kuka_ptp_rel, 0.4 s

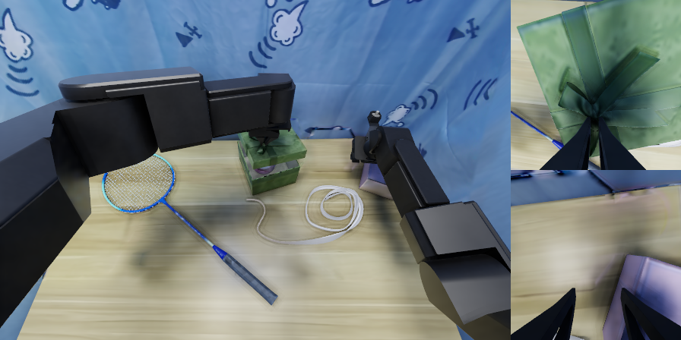R joints -22 16 11 -68 -19 -10 66, 620 -295 65, 36 -3 -93, -11 -99 -1, 46. L joints 64 -4 -89 69 81 71 -70, 598 4 174, 5 8 -100, 7 -99 -8, 8. Torso joints 17. Base. Camera 218 23 636, 53 1 -85, 0 -100 -1

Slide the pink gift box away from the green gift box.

R: PTP_REL {A1 5.87, A2 -0.11, A3 0.78, A4 -12.52, A5 4.96, A6 -6.83, A7 9.31}
R: GRIP(89.6)
L: GRIP(3.9)
SET_base({forward 0.0, left 0.0, turn_left 0.04})
